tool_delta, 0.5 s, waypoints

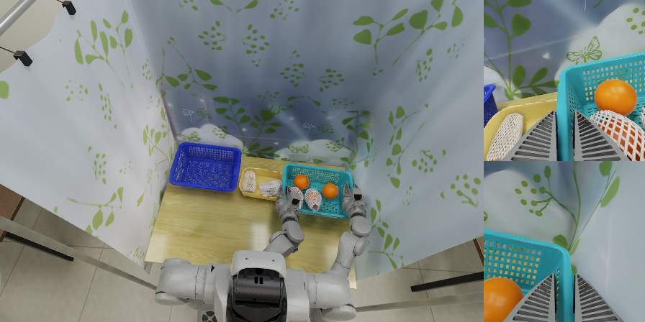R 571 1186 586, 24 46 85, 96 -23 -14, 26. L 231 1185 573, 4 46 88, 97 21 -15, 24. Camera 1333, 2 85 52, 100 -2 0

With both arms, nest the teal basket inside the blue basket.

R619416471510505493474 L559386459511499493476
